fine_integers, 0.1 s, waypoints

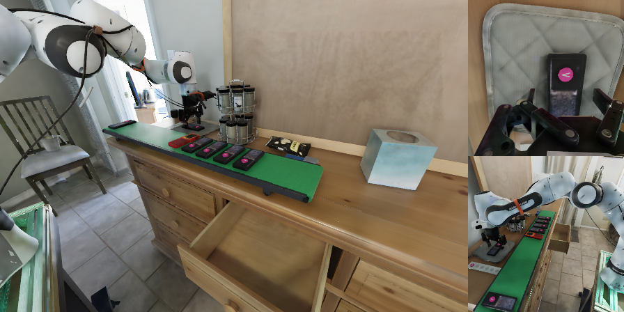R 722 232 23, 0 0 -100, -97 -24 0, 88. Camera 250 -611 335, 59 66 -47, 73 -68 -4
72242,23246,2250,24767,-19293,-15,8760

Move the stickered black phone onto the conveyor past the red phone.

71954,23199,2194,24808,-19314,-168,8760
